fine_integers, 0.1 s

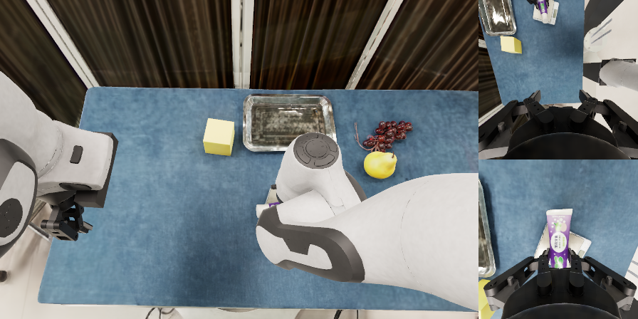R 407 -102 47, 0 0 -100, -99 -14 0, 37. L 333 250 312, 1 -1 -100, -100 2 -1, 85. Camera 183 8 842, 40 1 -92, 4 -100 1
40750,-10184,4707,23734,-20568,-74,3657,33334,25009,31197,-21954,22434,-166,8494

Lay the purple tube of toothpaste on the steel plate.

40856,-10078,4039,23739,-20578,-56,6,33334,25008,31197,-21954,22434,-166,8493
